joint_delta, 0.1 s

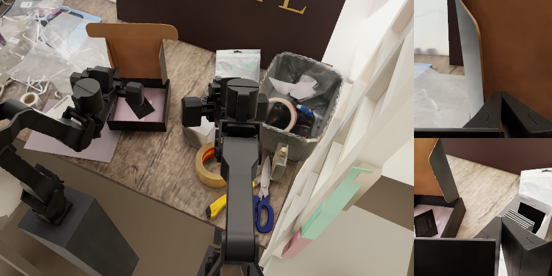R joints 18 67 47 -9 -16 1, 337 -69 219, 72 53 -45, 53 -84 -14, 0. L joints -9 86 17 60 -23 0, 375 238 132, 96 23 -15, 23 -97 -6, 0. Camera -137 -240 882, 47 19 -86, 38 -92 0

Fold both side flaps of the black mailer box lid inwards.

L501499499500498500500
